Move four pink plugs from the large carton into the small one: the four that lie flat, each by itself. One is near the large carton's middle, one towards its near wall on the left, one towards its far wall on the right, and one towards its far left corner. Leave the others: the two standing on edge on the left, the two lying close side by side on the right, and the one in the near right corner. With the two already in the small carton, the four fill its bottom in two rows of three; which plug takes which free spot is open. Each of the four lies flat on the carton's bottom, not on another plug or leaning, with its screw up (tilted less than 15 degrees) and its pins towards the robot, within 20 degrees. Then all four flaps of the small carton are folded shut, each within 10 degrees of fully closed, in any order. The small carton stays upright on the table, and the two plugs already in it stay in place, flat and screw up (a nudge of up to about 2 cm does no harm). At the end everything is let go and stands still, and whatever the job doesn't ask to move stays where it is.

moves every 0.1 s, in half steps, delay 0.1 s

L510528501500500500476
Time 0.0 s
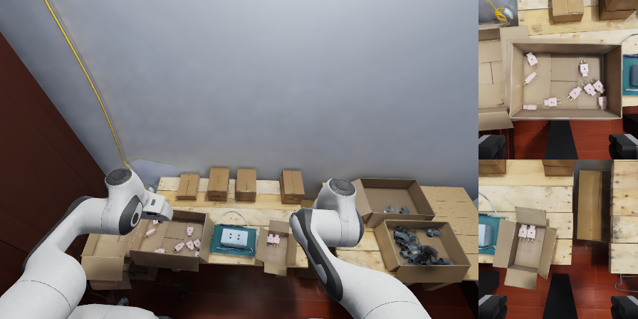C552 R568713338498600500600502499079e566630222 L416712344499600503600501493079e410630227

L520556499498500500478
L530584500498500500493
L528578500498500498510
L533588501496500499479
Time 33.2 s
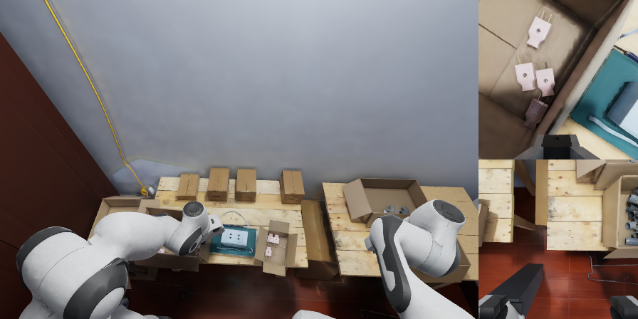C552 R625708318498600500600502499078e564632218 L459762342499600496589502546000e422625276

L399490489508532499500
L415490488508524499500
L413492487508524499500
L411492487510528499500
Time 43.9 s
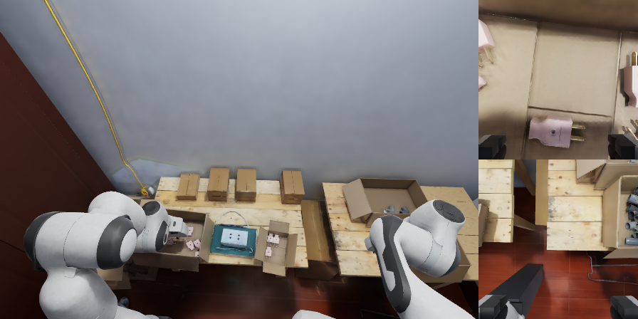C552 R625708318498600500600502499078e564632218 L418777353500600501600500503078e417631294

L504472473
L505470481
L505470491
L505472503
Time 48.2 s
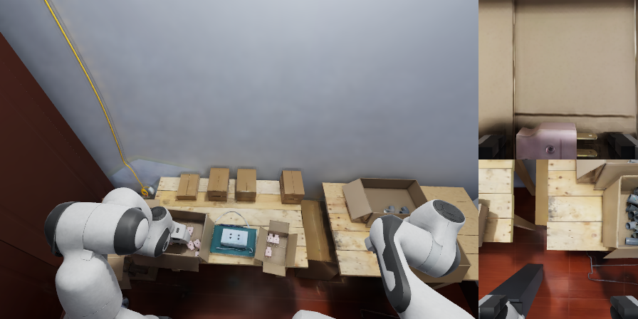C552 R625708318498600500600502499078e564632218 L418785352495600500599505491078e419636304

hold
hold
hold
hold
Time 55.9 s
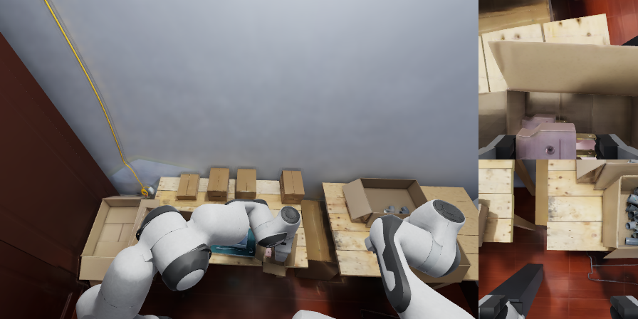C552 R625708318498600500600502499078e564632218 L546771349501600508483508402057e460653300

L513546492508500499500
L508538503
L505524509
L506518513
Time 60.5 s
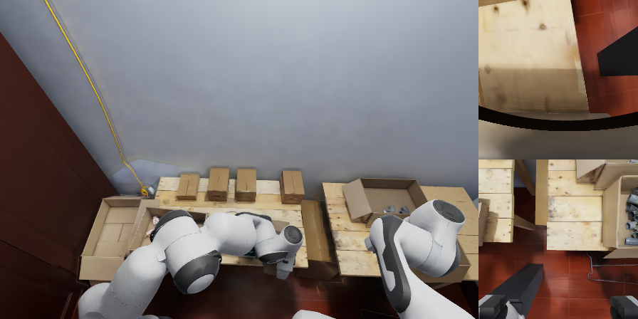C552 R625708318498600500600502499078e564632218 L547786335499600503481503402000e466659301

L493502493494502499500
L493500495493502497500
L493498495493502497500
L493498495493502497500
L493500493494502499500
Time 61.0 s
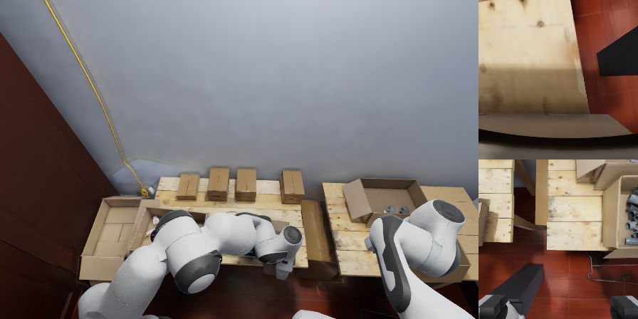C552 R625708318498600500600502499078e564632218 L547786335499600502481502402000e466659301

L493500493
L495498493
L497498492
L497498494
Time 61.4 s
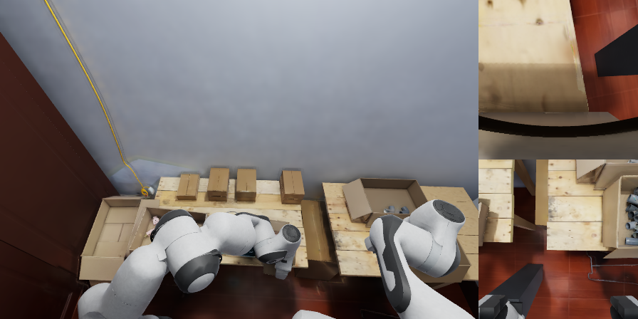C552 R625708318498600500600502499078e564632218 L547787335500600500480500402000e466659301

L497498494
L497496496
L497496496
L497496496
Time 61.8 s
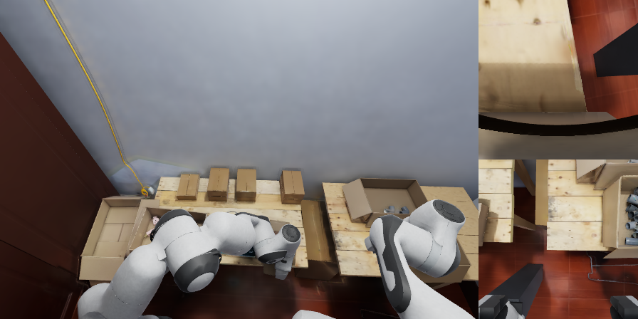C552 R625708318498600500600502499078e564632218 L547787335500600500480500402000e466659301

L498496498
L498496498
hold
hold
hold
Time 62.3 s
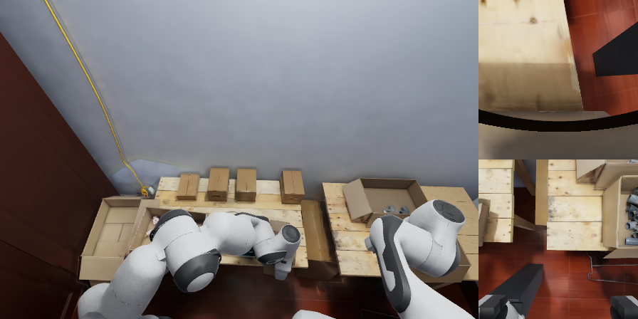C552 R625708318498600500600502499078e564632218 L546787334500600500480500402000e465659301

L501496504
L503498504
L503498504
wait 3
L501500506
L501500510
L504500516
L505500521
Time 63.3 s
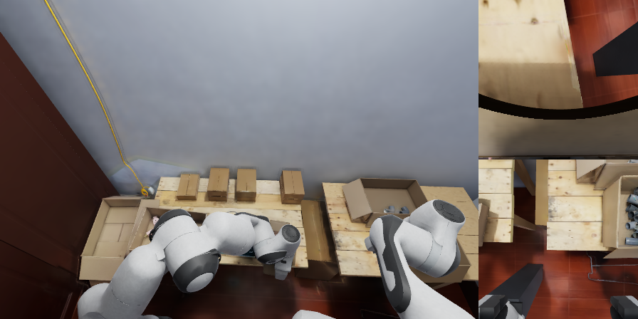C552 R625708318498600500600502499078e564632218 L546786334500600500480500402000e465658301

L508500527
L510502529
L512504529
L512506527
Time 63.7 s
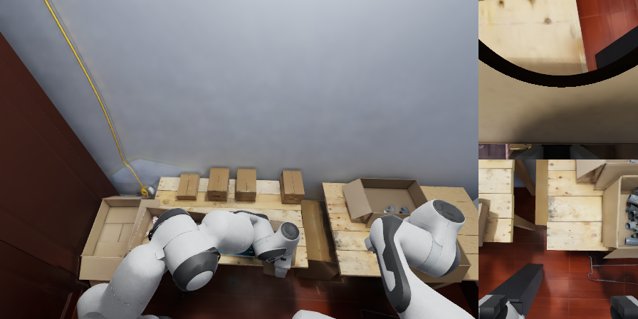C552 R625708318498600500600502499078e564632218 L546785337501600500481501402000e465658302

L511510523
L511512523
L512514525
L513516522
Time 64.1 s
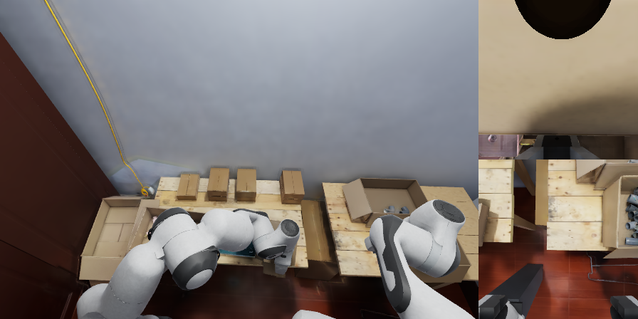C552 R625708318498600500600502499078e564632218 L547784340501600501481501402000e464658303

L513518518
L512520512
L512522510
L511522508
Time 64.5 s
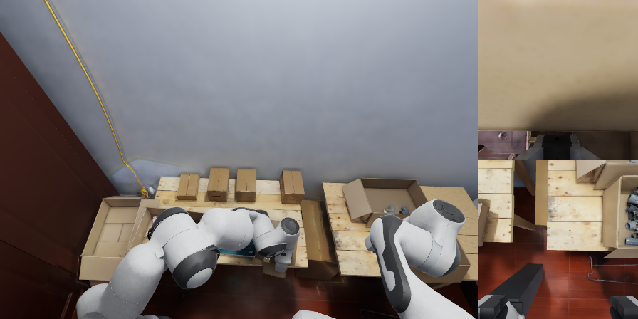C552 R625708318498600500600502499078e564632218 L547784341501600501481501402000e464659303

L511520508
L509514507
L507508503
L506508501
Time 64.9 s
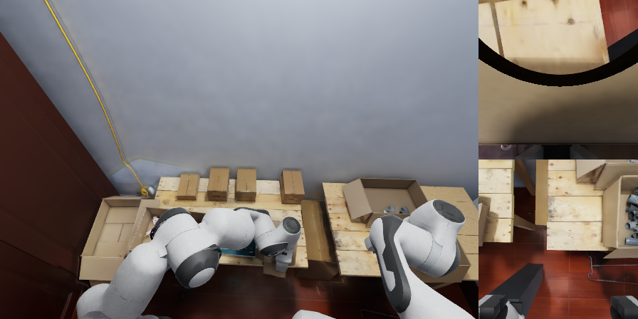C552 R625708318498600500600502499078e564632218 L548785342500600500480500402000e465661304

L504508501
L504508501
L499494494
L494480489
L482448488
L472416490
L447402496
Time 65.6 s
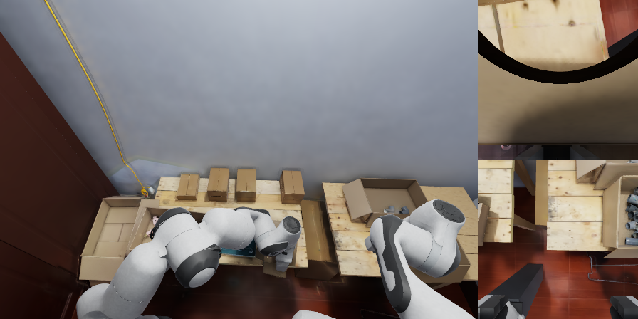C552 R625708318498600500600502499078e564632218 L548784342500600500480500402000e464660304

L421400498
L413420497
L416442492
L429460486
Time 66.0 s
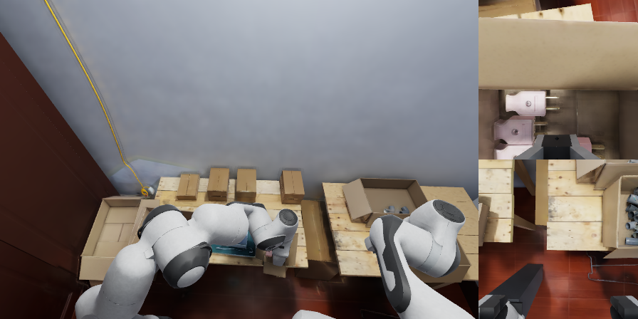C552 R625708318498600500600502499078e564632218 L542774345500600500480500402000e459653302

L445472482
L455476482
L461476483
L461474485
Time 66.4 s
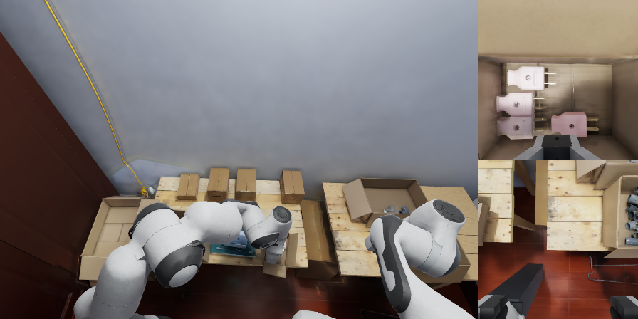C552 R625708318498600500600502499078e564632218 L537772345499600499480499402000e456649301

L462472487
L466474487
L472474486
L475476483
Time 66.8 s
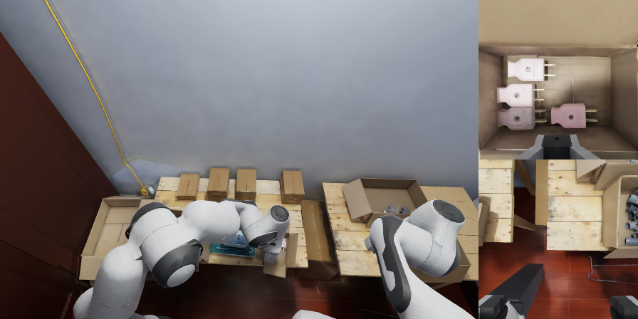C552 R625708318498600500600502499078e564632218 L534771346499600499480499402000e454648301

L479478483
L479480483
L480480485
L480482485
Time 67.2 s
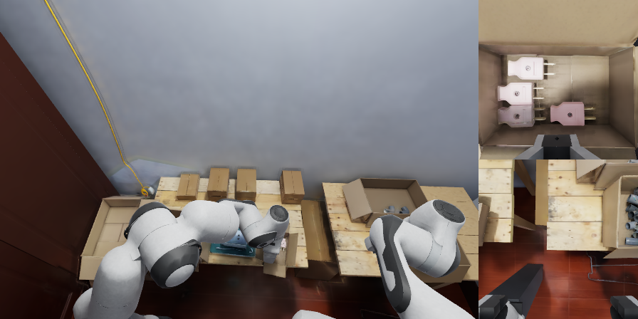C552 R625708318498600500600502499078e564632218 L534770346499600499480499402000e453647300

L482488487
L486496490
L493504493
L500508498
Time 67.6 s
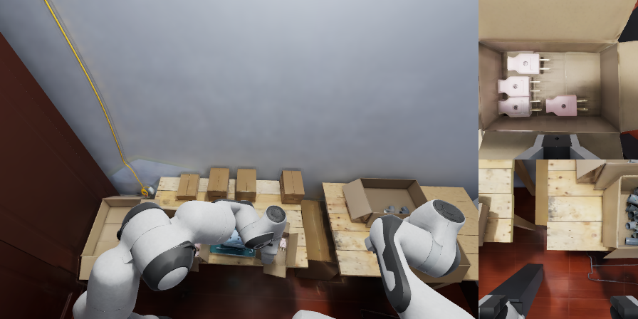C552 R625708318498600500600502499078e564632218 L531767344500600500480500402000e451644299

L504508501
L507506503
L507506503
L507506503
L507506503
L507506503
L507506503
L507506503
L507506505
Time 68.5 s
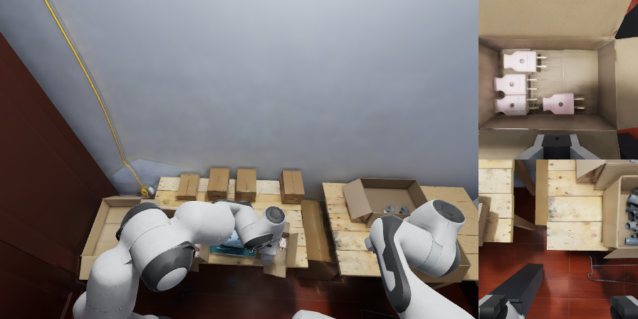C552 R625708318498600500600502499078e564632218 L531768343500600500480500402000e451644298

L507504503
L505502503
hold
hold
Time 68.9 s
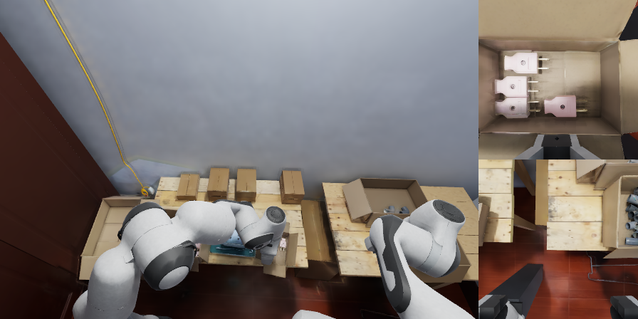C552 R625708318498600500600502499078e564632218 L531769344500600500480500402000e452645299

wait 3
L513506494
L527516488
L540524484
L550532481
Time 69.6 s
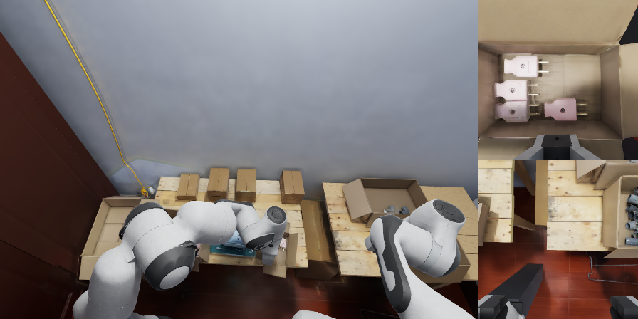C552 R625708318498600500600502499078e564632218 L533769343500600500480500402000e452646299

L554536482
L555536486
L553536488
L551534492
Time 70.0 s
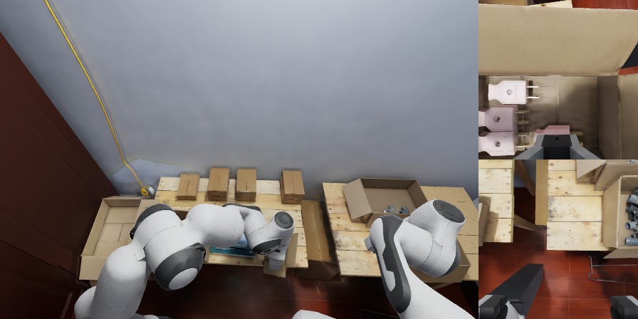C552 R625708318498600500600502499078e564632218 L541774339501600498480498402000e457650300

L543534492
L537532491505500503500
L521532491505500505500
L507530493507500505500
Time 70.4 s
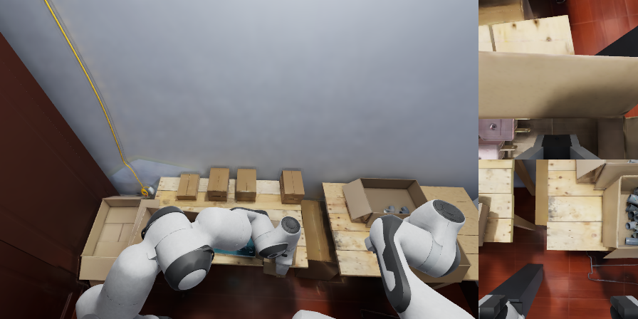C552 R625708318498600500600502499078e564632218 L547778336502600497481497402000e462655301

L500522498507502505500
L497520505508502503500
L497518510508502503500
L498520512508502503500
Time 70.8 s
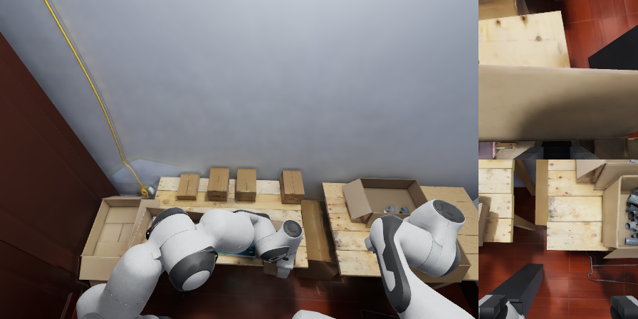C552 R625708318498600500600502499078e564632218 L548782334501600496481496402000e464657302

L500520512508502503500
L502520514508502501500
L504522514508502501500
L502520514508502501500
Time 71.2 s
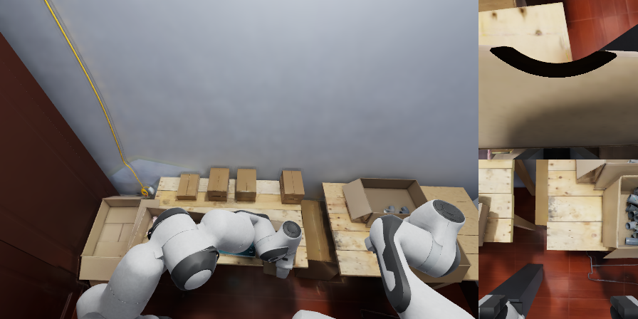C552 R625708318498600500600502499078e564632218 L548784334501600496481496402000e464658302

L502514512508502501500
L502510512508502503500
L502504512508502503500
L501502510510502503500
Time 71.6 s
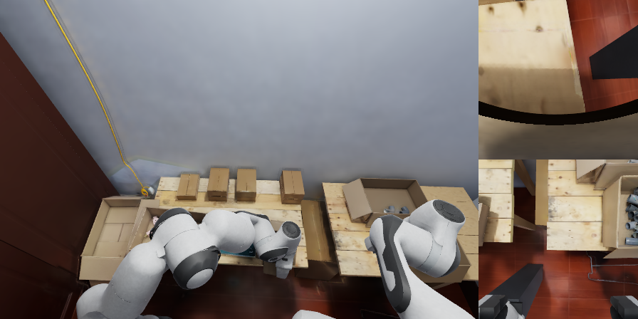C552 R625708318498600500600502499078e564632218 L548786335501600496481496402000e465660303

L499502510508502503500
L499502510508502503500
L501502508506502501500
L501502506
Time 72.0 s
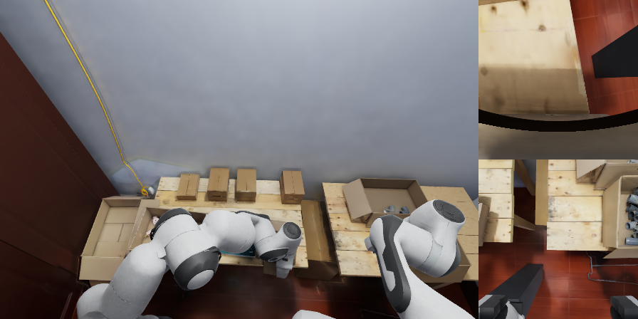C552 R625708318498600500600502499078e564632218 L548786336500600498480498402000e465660303

hold
hold
hold
hold
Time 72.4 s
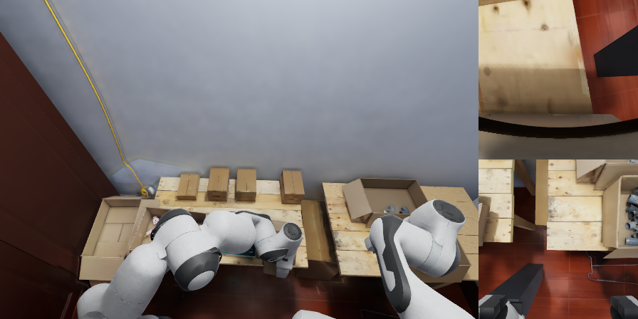C552 R625708318498600500600502499078e564632218 L548786336500600500480500402000e466660302

hold
L501498504
L501498506
L502500514
L503500520
L503500522
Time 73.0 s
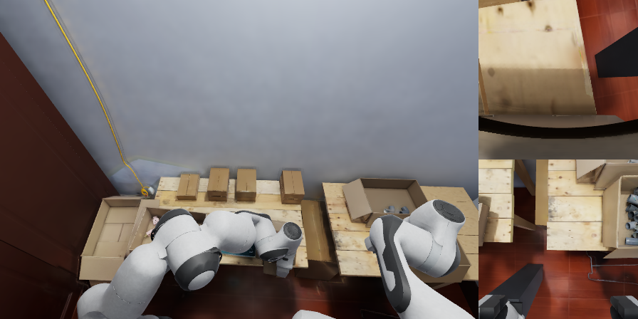C552 R625708318498600500600502499078e564632218 L548786337500600500480500402000e466660303

L503500522
L501500518
L499500518
L499500520
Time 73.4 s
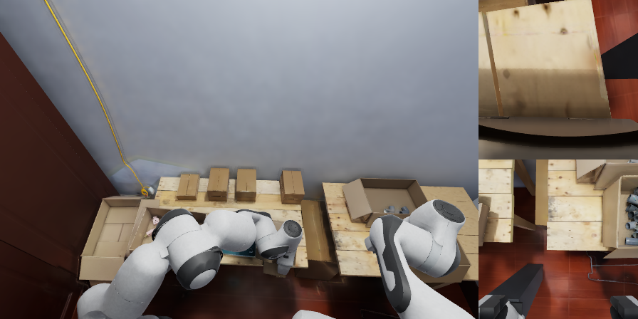C552 R625708318498600500600502499078e564632218 L550786340501600501481501402000e466661303

L497500519
L496500515
L495500509497504505500
L495498505497504505500
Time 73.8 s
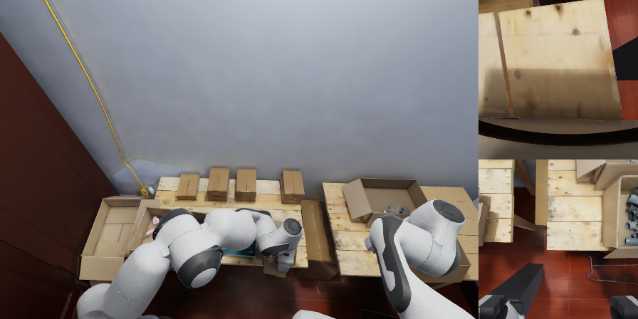C552 R625708318498600500600502499078e564632218 L550786342502600501482501402000e466662304

L494498503497504505500
L494498503496504503500
L494498503496504503500
L496498501
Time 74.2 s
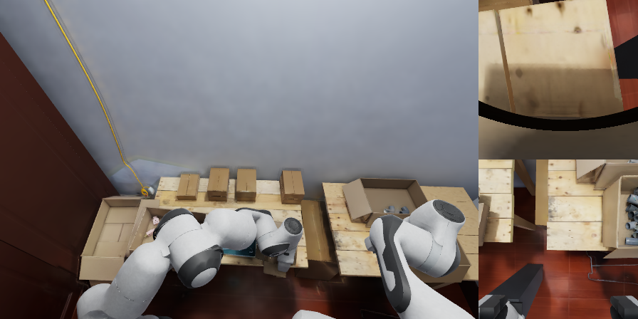C552 R625708318498600500600502499078e564632218 L550786342500600501481501402000e466662304

hold
hold
L501500496
L501500496
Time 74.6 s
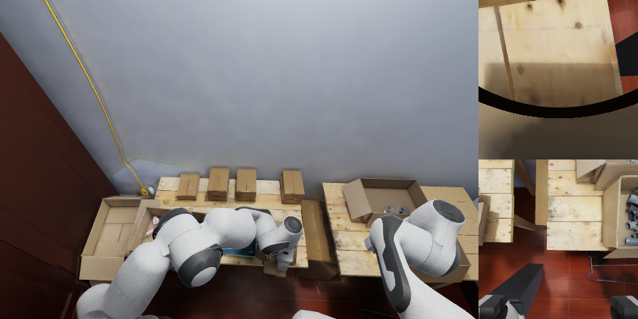C552 R625708318498600500600502499078e564632218 L549786343500600500480500402000e466662305

L501500496
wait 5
L495486493
L490474487
L480440489
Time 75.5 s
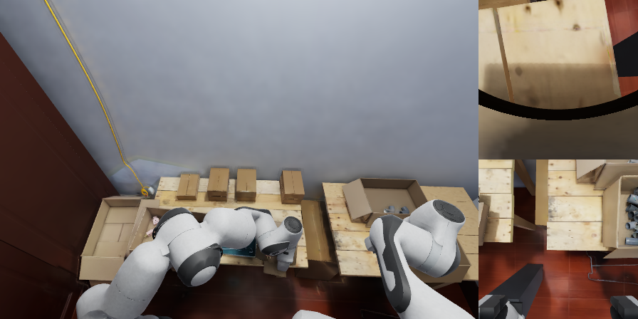C552 R625708318498600500600502499078e564632218 L549786342500600500480500402000e465662305

L468408491
L443374498
L420354506
L396368507502494502514
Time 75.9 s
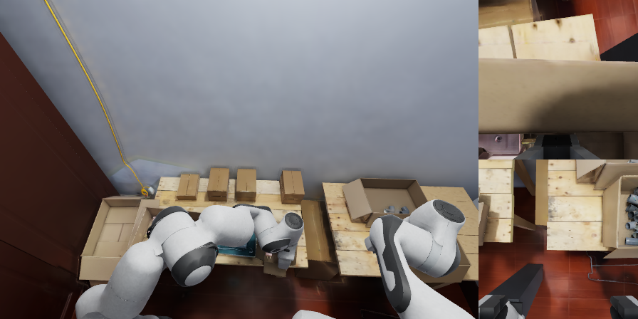C552 R625708318498600500600502499078e564632218 L549777343501600499480499402000e462657304

L382390505502486502507
L382428497502470502509
L392456492502458502500
L399476489502448502512
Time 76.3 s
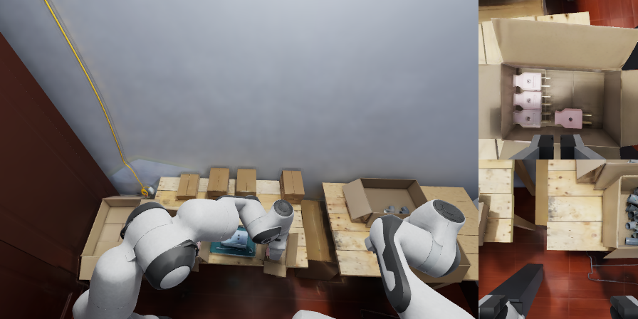C552 R625708318498600500600502499078e564632218 L536762347500600499488499401005e452645299

L405486490504442501511
L406490494506440499514
L404488496506440499508
L403486498506440497513
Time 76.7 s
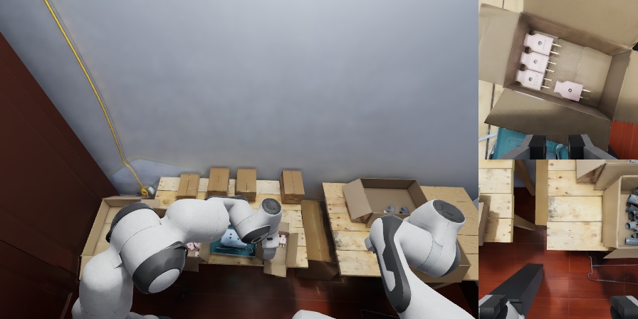C552 R625708318498600500600502499078e564632218 L525762347498600498514498401018e447640296

L403484498506438497509
L403482498508438497514
L404482496508438499509
L404482496508438499513
